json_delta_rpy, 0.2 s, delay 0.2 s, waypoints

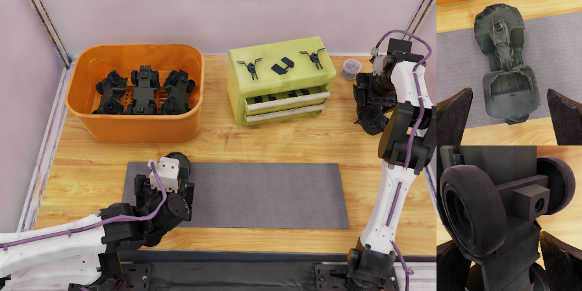R 499 -435 48, 32 -1 -95, -7 -100 -1, 69. L 182 156 122, 85 -11 -51, -15 -99 -4, 83. Camera -183 21 969, 51 2 -86, 1 -100 -1

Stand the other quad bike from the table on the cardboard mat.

{"right": {"position": {"x": -53.3, "y": 36.1, "z": 51.1}, "rotation": {"roll": 5.2, "pitch": -0.7, "yaw": 1.0}, "grip": 0.34}, "left": {"position": {"x": 1.7, "y": -15.4, "z": 17.2}, "rotation": {"roll": 3.2, "pitch": -7.5, "yaw": -13.7}, "grip": 1.00}}
